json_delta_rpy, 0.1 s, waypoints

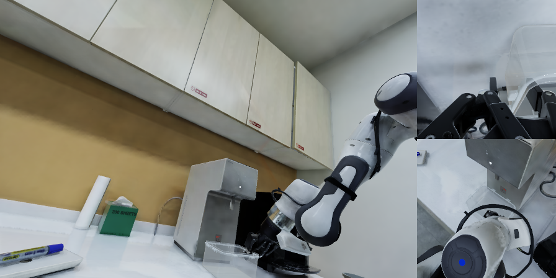R 626 -88 57, 57 7 -82, 0 100 9, 40. Camera 91 464 194, 83 -42 36, -51 -83 22

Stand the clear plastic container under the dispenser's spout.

{"arm": {"position": {"x": -6.9, "y": -1.7, "z": 16.6}, "rotation": {"roll": -0.4, "pitch": -0.3, "yaw": 0.0}}}
